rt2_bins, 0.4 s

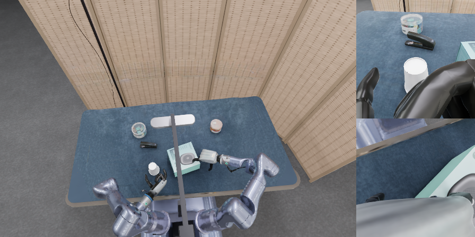R 338 -131 88, -35 39 -85, 45 87 22, 103, tips -17 67 142, -21 155 144, -31 82 98, -43 82 79, -60 84 69. L 286 161 147, 89 30 -36, 30 -95 -5, 97, tips 1 65 146, 7 148 154, 20 80 98, 33 81 79, 48 86 68. Camera -102 9 1342, 54 0 -84, -4 -100 -2

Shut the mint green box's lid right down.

0 125 120 145 128 128 128 0 128 128 128 128 128 128 128 128 128 128 128 128 128 128 128 128 128 128 128 128 128 0 128 128 128 128 128 128 128 128 128 128 128 128 128 128 128
